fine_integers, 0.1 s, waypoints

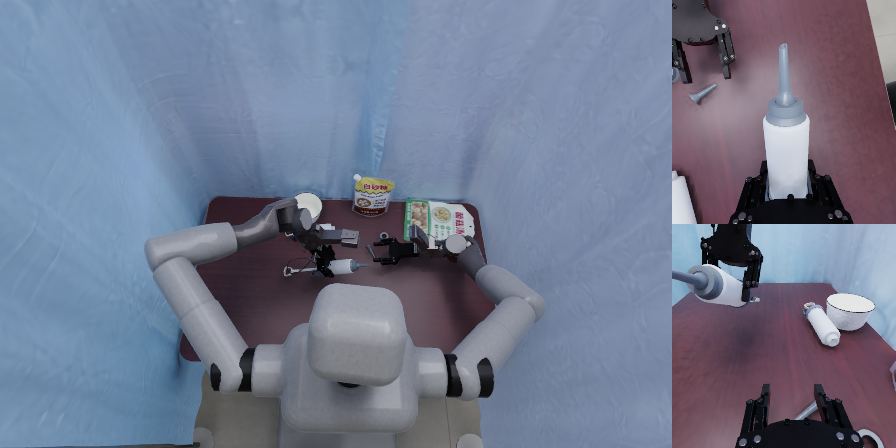R 443 -112 69, 5 95 -30, 100 -5 -1, 51. L 355 40 134, -17 -41 -90, -98 16 12, 43. Camera -124 41 1285, 48 -1 -88, 2 -100 2
44342,-11231,6882,-14713,-13942,-10772,5142,35469,4009,13412,17870,-20411,2805,4305

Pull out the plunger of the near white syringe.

44312,-11508,6859,-14766,-13987,-10767,5194,30276,4355,8315,20968,-22171,-252,0
